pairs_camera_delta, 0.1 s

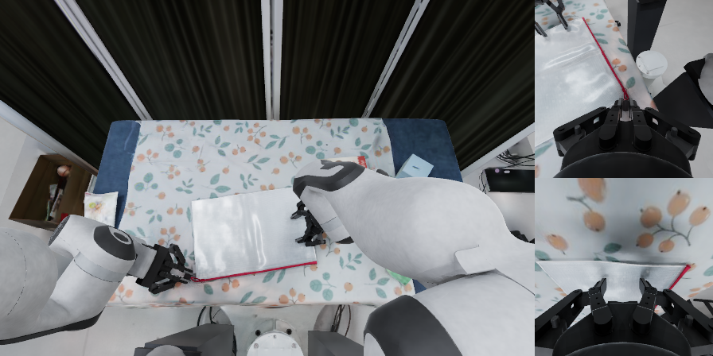R 89 146 850, -48 41 77, 17 91 -38, 59. L -224 265 790, 57 49 66, -34 87 -35, 11. Camera 864, -3 -39 -92

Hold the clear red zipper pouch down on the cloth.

R: position x=+6 y=+8 z=+5 rotation rx=-0.7 ry=+0.6 rz=-0.4 | L: position x=+1 y=+2 z=+0 rotation rx=-0.4 ry=-0.2 rz=-0.1 grip=-11
